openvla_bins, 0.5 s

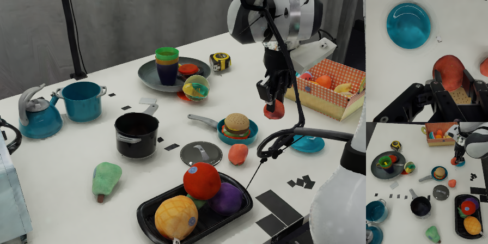R 234 -45 1054, 6 81 59, -72 44 -54, 34. Camera 698, 0 -82 -57

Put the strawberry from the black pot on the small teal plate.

182 141 139 124 117 122 2
